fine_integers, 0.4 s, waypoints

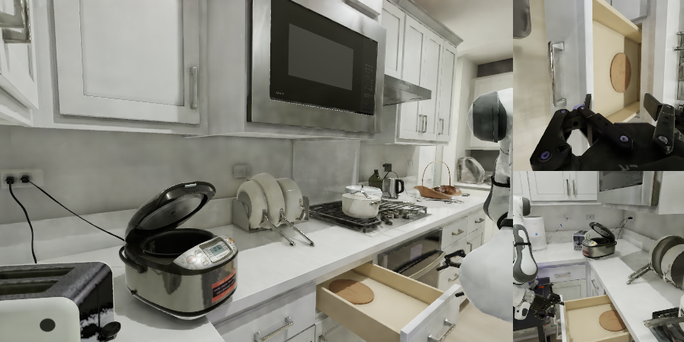R 253 -418 -4, 73 23 -64, 66 -2 75, 79. Camera -2 572 431, 80 -60 -8, -60 -80 1
25349,-41800,-366,17006,18555,10165,7895

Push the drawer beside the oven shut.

19869,-41040,-1858,16550,18462,10507,7859
